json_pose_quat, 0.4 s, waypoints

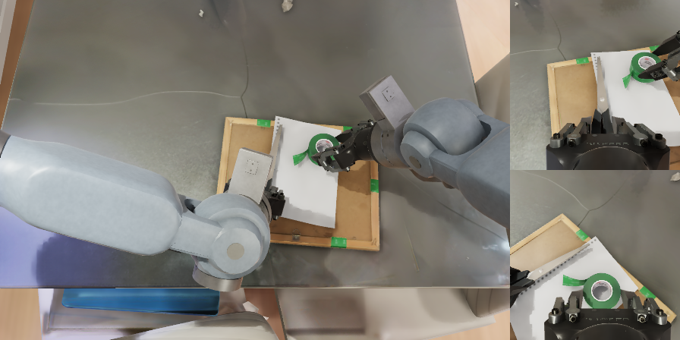R 585 60 42, 24 45 -86, 88 -48 -1, 53. L 482 139 38, 58 3 -82, 5 -100 0, 30. Camera 133 52 867, 41 12 -91, 34 -94 3
{"right": {"position": [0.585, 0.060, 0.042], "rotation": [0.139, -0.829, -0.491, -0.229], "gripper": 0.053}, "left": {"position": [0.482, 0.139, 0.038], "rotation": [0.008, -0.952, -0.022, -0.304], "gripper": 0.030}}

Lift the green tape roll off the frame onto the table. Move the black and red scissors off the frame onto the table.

{"right": {"position": [0.587, 0.061, 0.069], "rotation": [0.142, -0.829, -0.490, -0.230], "gripper": 0.012}, "left": {"position": [0.483, 0.139, 0.063], "rotation": [0.007, -0.952, -0.022, -0.306], "gripper": 0.000}}
